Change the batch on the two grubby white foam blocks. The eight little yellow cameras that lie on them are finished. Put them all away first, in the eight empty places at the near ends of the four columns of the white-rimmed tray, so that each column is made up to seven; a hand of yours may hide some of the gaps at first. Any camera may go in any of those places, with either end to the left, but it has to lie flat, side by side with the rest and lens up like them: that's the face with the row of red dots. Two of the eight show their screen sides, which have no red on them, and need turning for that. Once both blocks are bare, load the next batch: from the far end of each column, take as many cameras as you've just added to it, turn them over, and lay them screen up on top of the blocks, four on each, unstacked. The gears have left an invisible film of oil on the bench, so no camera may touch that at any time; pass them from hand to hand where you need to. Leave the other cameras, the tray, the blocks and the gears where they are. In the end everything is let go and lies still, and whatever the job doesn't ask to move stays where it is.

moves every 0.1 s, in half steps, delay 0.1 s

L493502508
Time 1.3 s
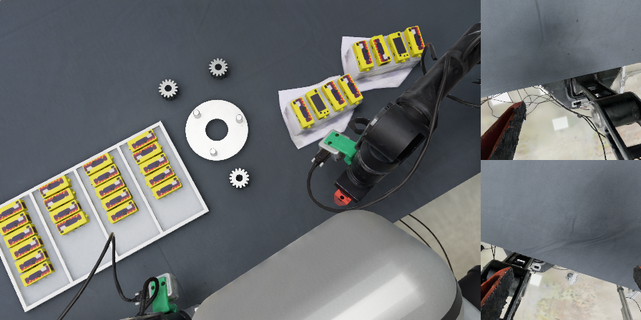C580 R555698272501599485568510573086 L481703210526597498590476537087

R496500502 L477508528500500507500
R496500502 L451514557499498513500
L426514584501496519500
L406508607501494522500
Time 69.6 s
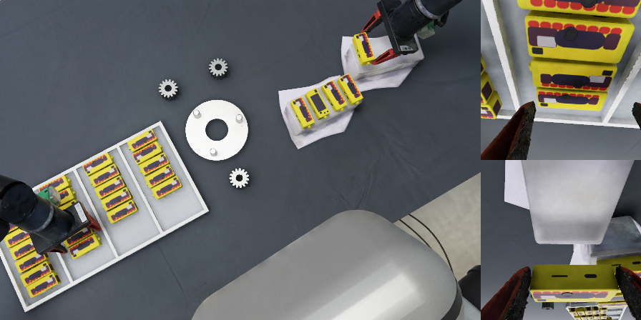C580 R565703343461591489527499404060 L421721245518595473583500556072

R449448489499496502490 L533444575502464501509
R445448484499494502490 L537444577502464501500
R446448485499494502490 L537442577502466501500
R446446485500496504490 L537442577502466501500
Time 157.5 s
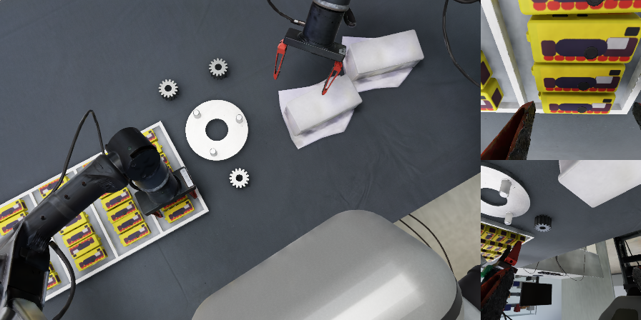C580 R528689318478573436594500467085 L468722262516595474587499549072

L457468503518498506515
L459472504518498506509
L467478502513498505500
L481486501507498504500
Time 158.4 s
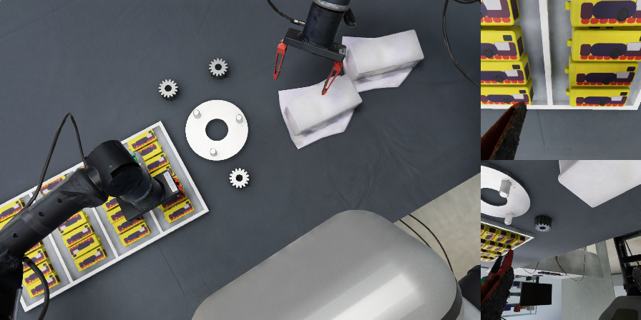C580 R528689318478573436594500467085 L461717262512598485587497550086

L498496503
hold
hold
hold
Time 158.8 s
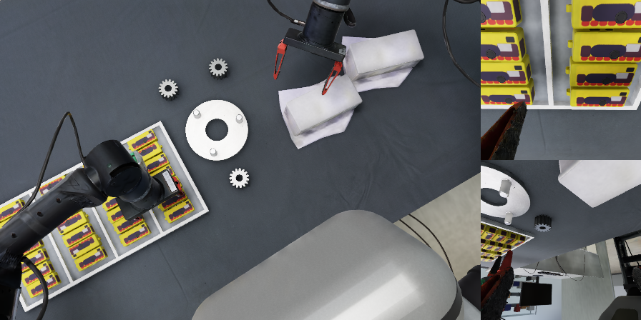C580 R528689318478573436594500467085 L461716263512598485587497550086

hold
L494500503
L473504510
L442510520503500499500
L409514526504496500500
L381516526505494503500
L357516524505494503500
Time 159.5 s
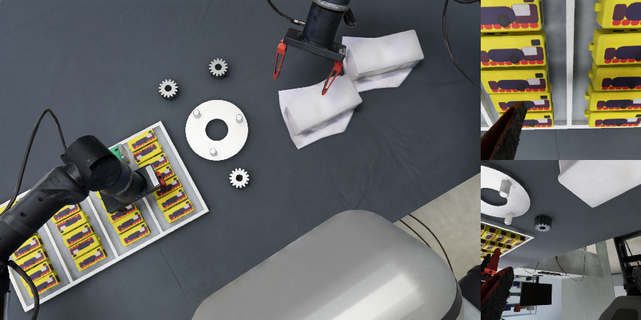C580 R528689318478573436594500467085 L450718267512599488588495548086

L338514517507494504500
L323512506506492506500
L318506492507492508500
L320502479507492508500
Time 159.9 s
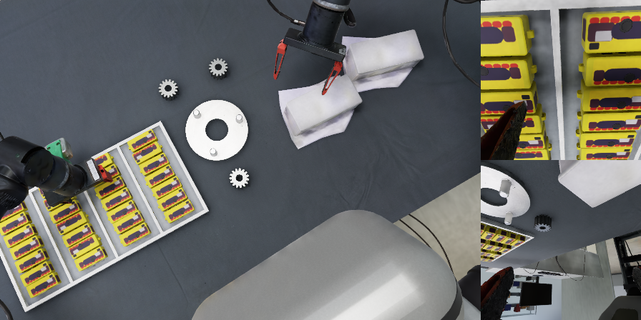C580 R528689318478573436594500467085 L419721270508599493588496547086

L328496470507492508500
L343494460507492508500
L369492459505494507500
L401494464503496506500
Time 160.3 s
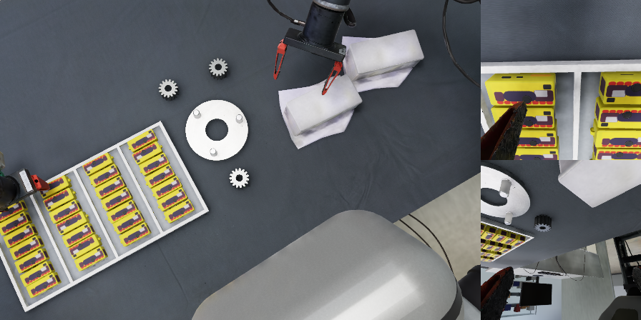C580 R528689318478573436594500467085 L388720265502600498588499548086

L440496477
L475498490
L495498497
hold
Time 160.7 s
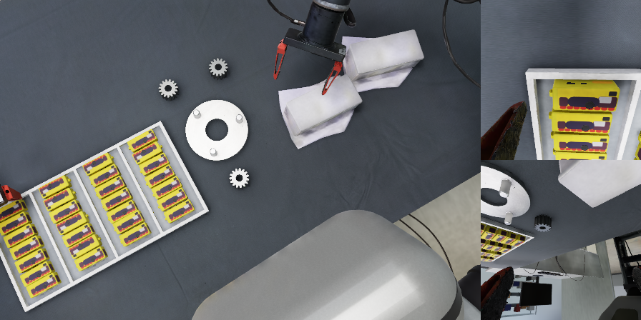C580 R528689318477573436594500467085 L378720261499600499587501549086

hold
hold
hold
hold
hold
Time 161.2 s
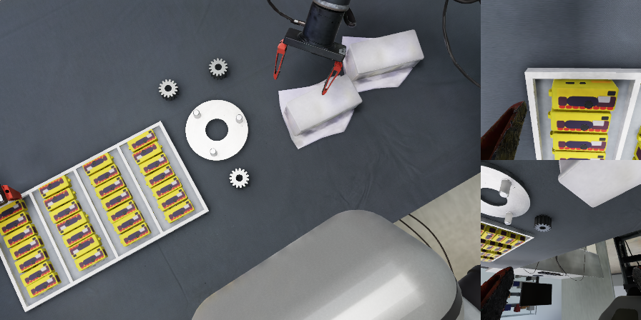C580 R528689318477573436594500467085 L378719261500600499587500549086

L504510505
L508518509500504500500
L509524508
L511524509
L511530502
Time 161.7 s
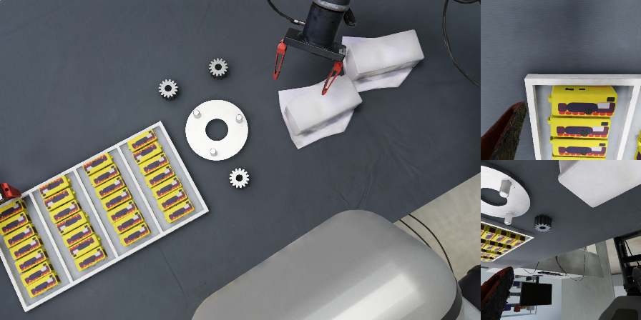C580 R528689318477573436594500467085 L377720263500600501588500548086

L509532501
L507532500
L507530500
L509522501498502499487
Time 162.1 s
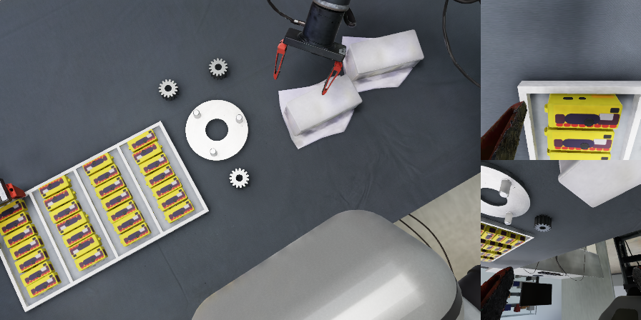C580 R528689318477573436594500467085 L377724263500600501588500548086

L507514500498502499487
L507510500500502500492
L507508500
L507508500
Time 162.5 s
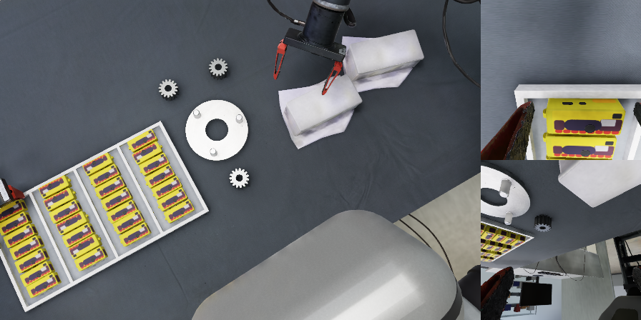C580 R528689318477573436594500467085 L378725263500600501588499548074

L505508499
L505508499
L503504499
hold
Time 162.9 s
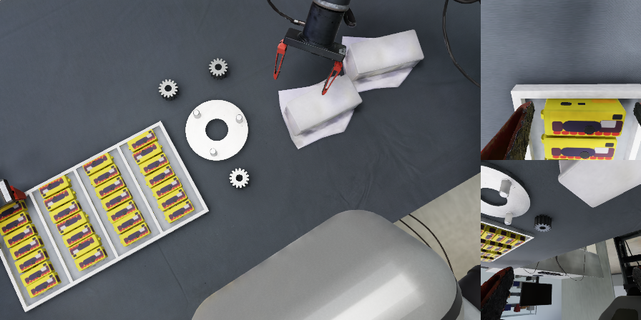C580 R528689318477573436594500467085 L378726263500600500588500547074

hold
L502504501
L502506501
L502506501500500500473
L502502501500500500473
L501500503500500500484
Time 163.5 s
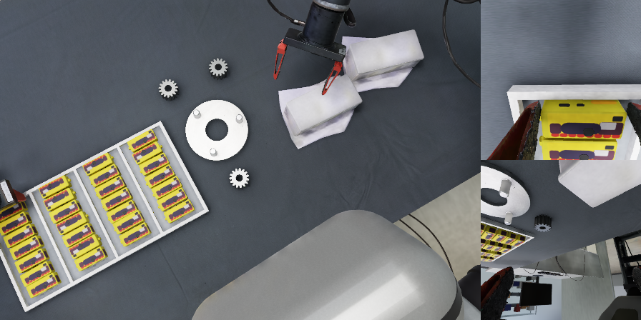C580 R528689318477573436594500467085 L378727263500600500588500547062

L499500502500500500488
L499500502500500500488
L500500500500500500488
R494492499494502510500 L499488502
R485484498491504520500 L498476503
R475476499486508529500 L496460507
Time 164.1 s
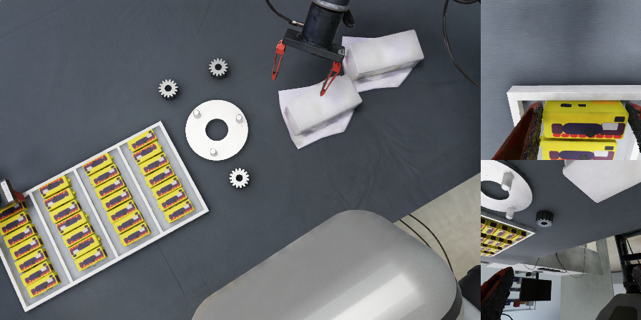C580 R527688316474570434595504468085 L379727263500600500588500547060

R471470502484510532500 L493448508
R467468502483510534500 L500446512505496496490
R467468502484510535500 L507454511509492489490
R467468502484510535500 L519458511510488483490
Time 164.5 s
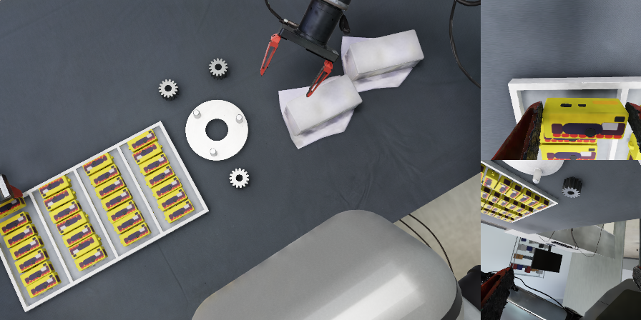C580 R520681315456554428590522462085 L380721265503600501588497548060

R467468502484510532500 L525456512511486481490
R467468502484510532500 L529454517514488480490
R465468501483510534500 L530454520514488480490
R463468500483510534500 L529454517514486480490
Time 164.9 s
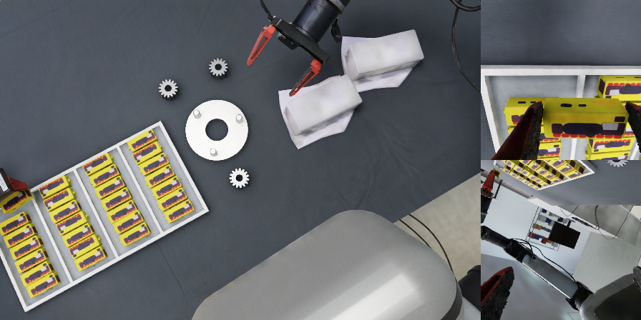C580 R514674315441533426579539453085 L388715268516598508582482554060

R462470499483508534500 L529454517514486480490
R461468496483506534500 L530454515514488480490
R460468498483508534500 L530454515512488479490
R460468498483508534500 L532454516512486479490
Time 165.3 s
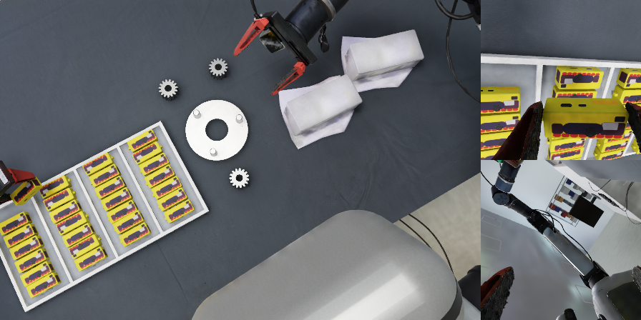C580 R507666315432508428565551444085 L396708271529594518574466558060

R461470496483508534500 L531454518514486480490
R461470496483506534500 L530456515514488480490
R462468494483506534500 L529456514514488480490
R462466494482506536500 L530456515512486479490
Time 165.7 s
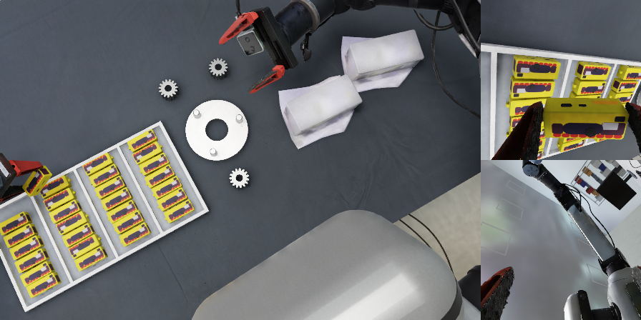C580 R499659315428482432547559434085 L404701276541587529562451561060

R461466491482504536500 L533454515512486479490
R469476494485504530500 L524464511513490482490
R476484493487504527500 L513472505511490485490
R489494498492502514500 L500484500505494491490
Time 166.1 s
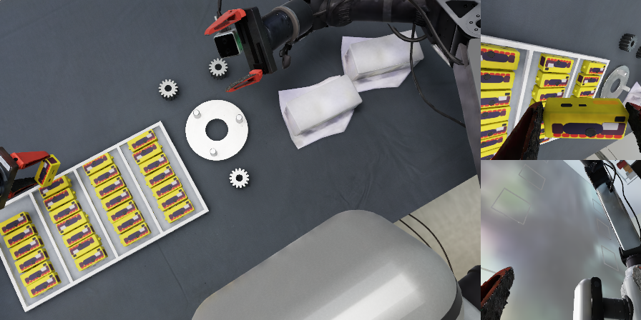C580 R493653314433459439530560426085 L410694279549578539550438561060

R496502500 L496492495
L495494497
L495496497
L497496498
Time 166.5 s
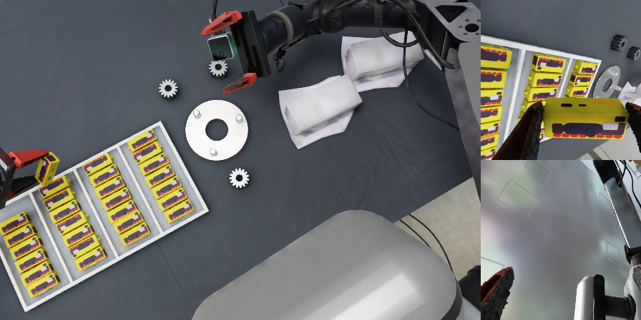C580 R492653313434455440528560425085 L411693279550576541548436560060

L497496498
L495496497
L495498497
L497498498
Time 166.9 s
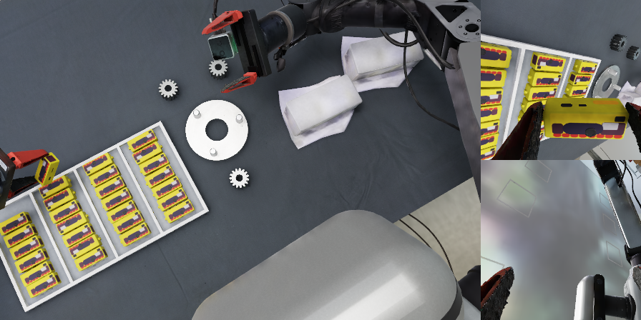C580 R492653313434455440528560425085 L411693279551576541547436560060

hold
hold
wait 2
L513494510502498497490
L544480535504494489490
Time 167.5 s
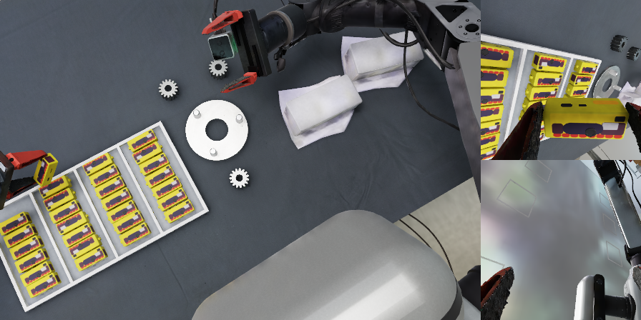C580 R492653314434455440528560425085 L410693279551576541547436561060

L588460567505488475490
L636438592505486464490
L676420607505488455490
L702406603501490447490
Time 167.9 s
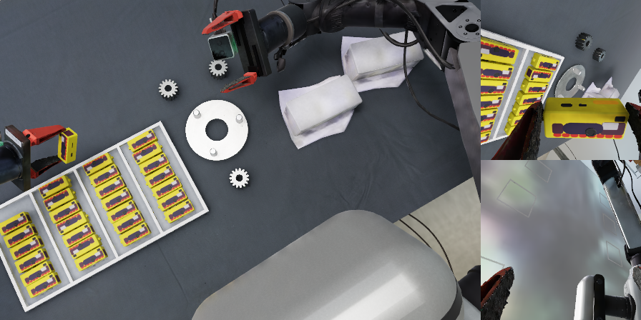C580 R492653314434455440528560425085 L422686289557567548529429564060

L711398587494490443490
L706396568490494441490
L690402547488498445490
L663418530484498452490
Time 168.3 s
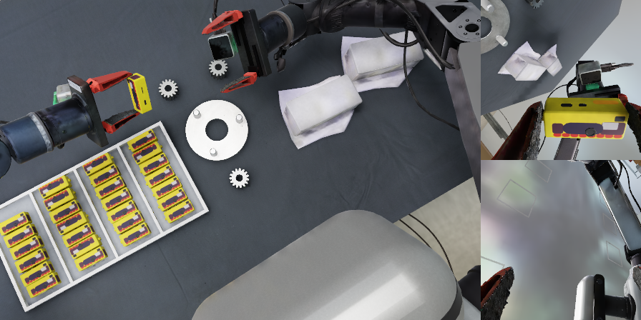C580 R492653314434455440528560425085 L462665307574540554487429570060

L630436515486500464490
L585458505491502479490
L542480503498504492490
L518492501
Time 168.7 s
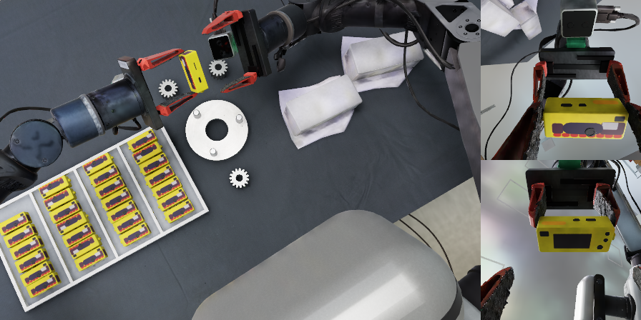C580 R492653314434455440528560425085 L482655310581527552472440575060

L506496501
L506498501
L506498501
L506498501
L504498500
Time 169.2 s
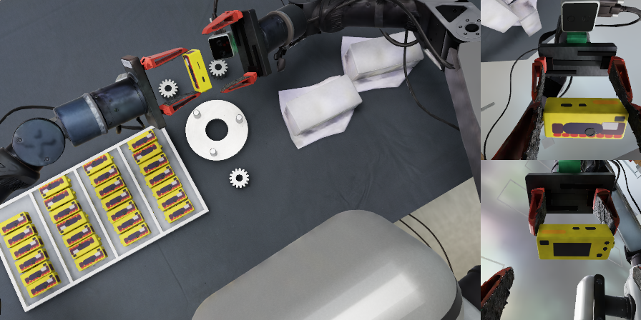C580 R492653314434455440528560425085 L483654310582527551472441575060

hold
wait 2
R487494490
R464486475
R456484468497500501500
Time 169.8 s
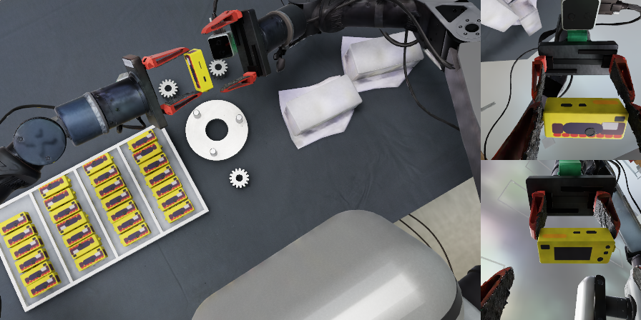C580 R491653313433455441528559424085 L484654310582526551472440575060

R471488474
R489494487
R496496495
R498496496
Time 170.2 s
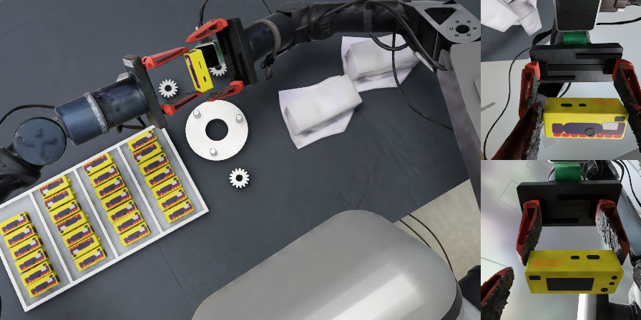C580 R486652309434454441528558424085 L484654310582526551472440575060

R499498497
R498498499
hold
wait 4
R500500500500498500461
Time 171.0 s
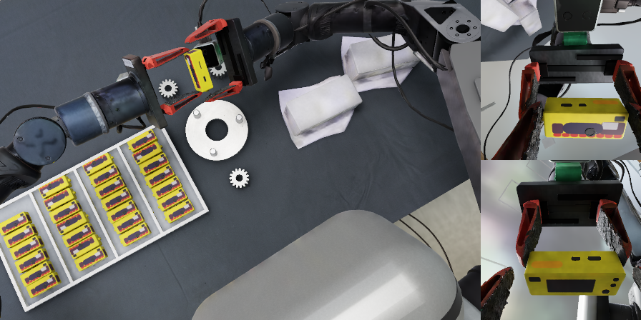C580 R486651309434454441528558424085 L484654310582526551472440575060

R500500500500500500461
R500500500500500500473
R502500501500500500487
R500500500500500500487
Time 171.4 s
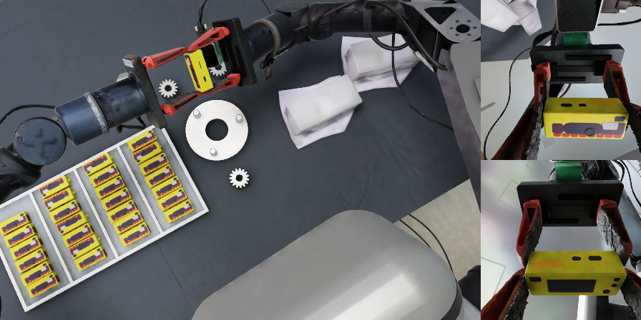C580 R486651309434454441528558424060 L484654310582526551472440575060

R500500500500500500487
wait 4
L500500500500500500527
L500500500500500500527
L498500499500500500520
hold
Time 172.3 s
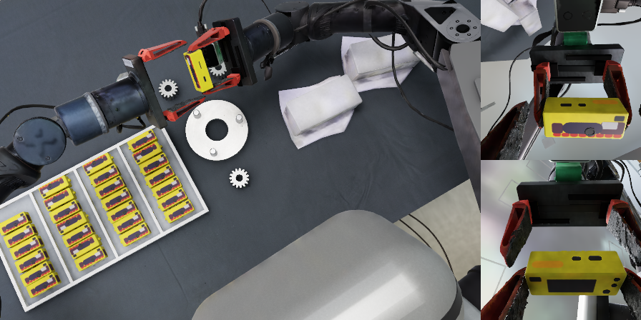C580 R486651309434454441528558424060 L484654310582526551472440575084

R509502505 L491498495
R517506510 L483496490
R523504513502504489490 L477492487499504509500
R521502516501508478490 L476490486500510521500
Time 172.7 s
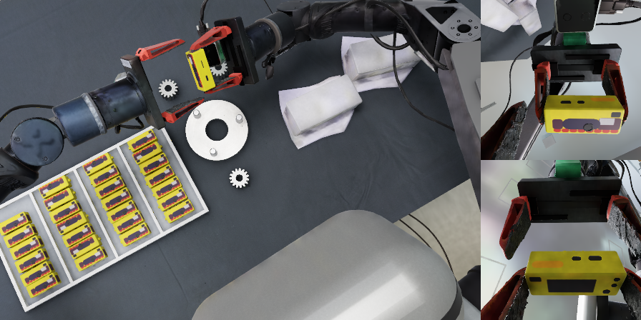C580 R487651310434454441528558424060 L483653310582527550473440575086

R523492516503512467490 L475484490503514532500
R523482516505514464490 L475478495504516537500
R526478515505514464490 L478476494504518537500
R525480517505514464490 L484474495504518537500
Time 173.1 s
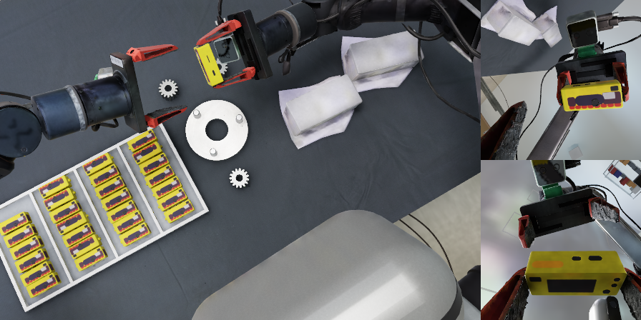C580 R490651312421472446536551422060 L478652306580544542494436577086

R523480516508514463490 L484476495504518537500
R522478515508514463490 L485476494505520540500
R522476515507514465490 L485478494503520539500
R523476513507514465490 L487476495504520537500
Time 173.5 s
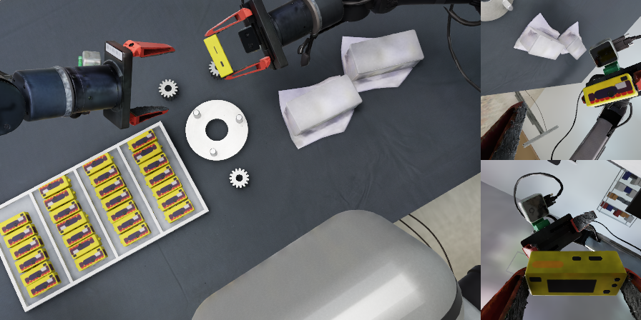C580 R493648314412497453542542420060 L475649304571563532521438575086

R523476513507514465490 L486476496504520537500
R520474514508514466490 L487478495503520539500
R518476513509514464490 L487478495503518539500
R518476513511514465490 L487476495504520537500
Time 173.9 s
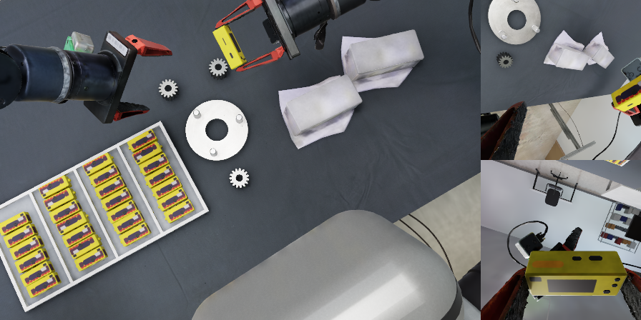C580 R497646317411523461545531416060 L471646302556579524546446570086

R516478509510510471490 L490480497504518533500
R511484504508508474490 L494486499504514530500
R504490500504504486490 L500494500502508517500
R499492497 L503496502501504505500
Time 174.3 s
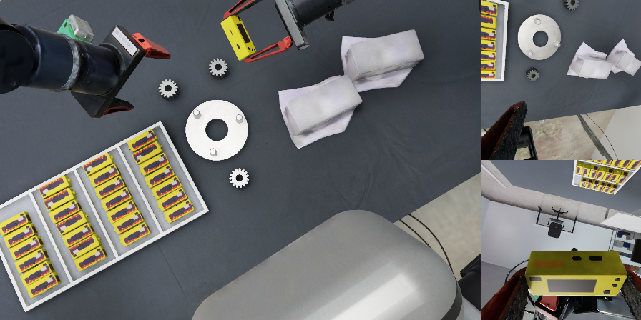C580 R499643319415542469544525414060 L469643301541589521564456563086

hold
hold
hold
R514520515503502495490
R558572556507510481490
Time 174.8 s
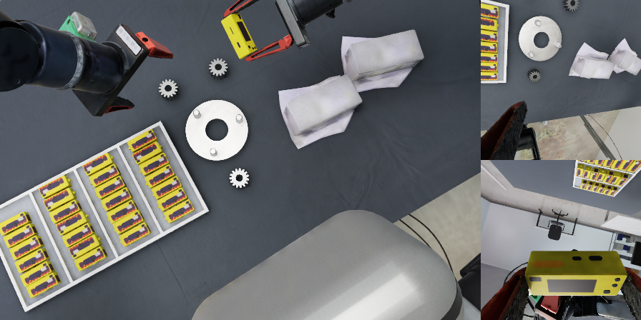C580 R499642319415543470544525414060 L469643301540589521565456562086

R622640605513520461490
R702698642512530443490
R651634594505524459490
R690640582502526453490
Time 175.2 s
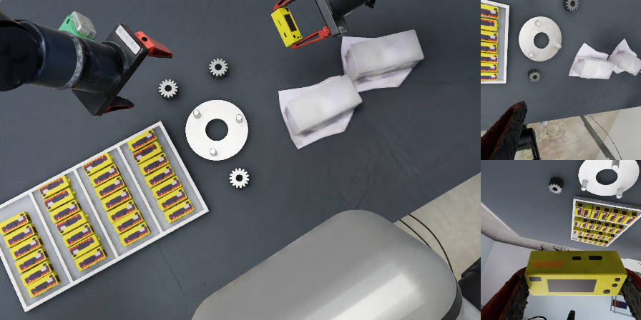C580 R523668336428567483541521411060 L469643301540589521565456562086

R758664573501524434490
R711628555500522449490
R717598533496524451490
R713586512495518449490
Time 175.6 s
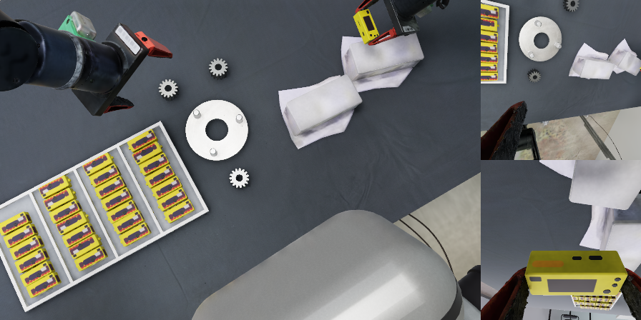C580 R563693348454588492534509406060 L469643301540589521565456562086

R694574504494516455490
R602530499498510480490
R526508499499504495490
hold
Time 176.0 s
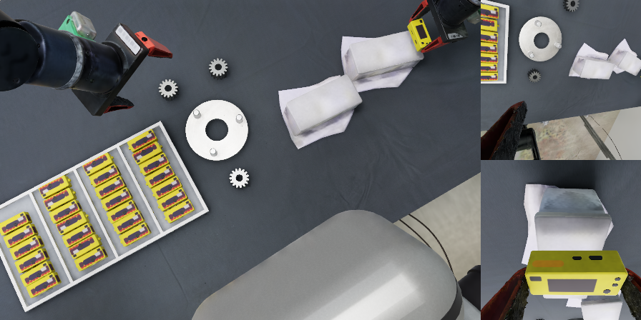C580 R591704349475596493527500404060 L469643301540589521565456562086

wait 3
L485516503501500503500
L441556510502502508500
L384612514503504515500
L329678500499504522500
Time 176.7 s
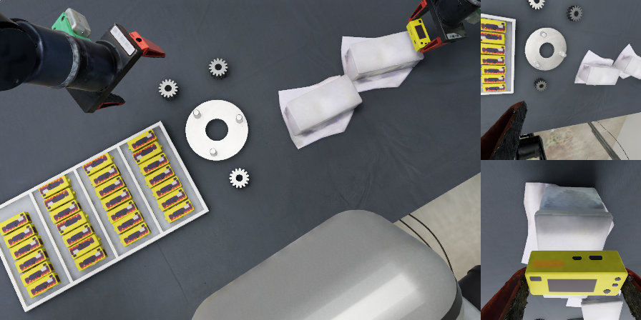C580 R590704349475596492527500404060 L463647304535591523570458558086

L295728467491504527500
L366662460489498515500
L366672432483498518500
L340694405479512529500
